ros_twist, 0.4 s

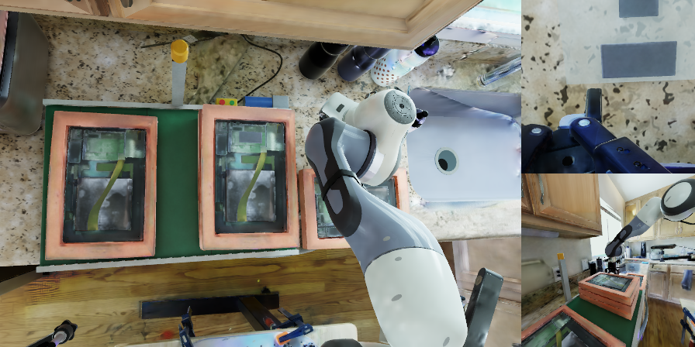R 644 -192 68, 2 2 -100, -100 -6 -2, 69. Camera 452 199 934, 13 -25 -96, -4 -97 24

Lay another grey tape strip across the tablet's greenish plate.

twist: {linear: {x: 0.005, y: 0.003, z: -0.070}, angular: {x: 0.01, y: 0.01, z: 0.02}}
gripper: {position: 0.069}
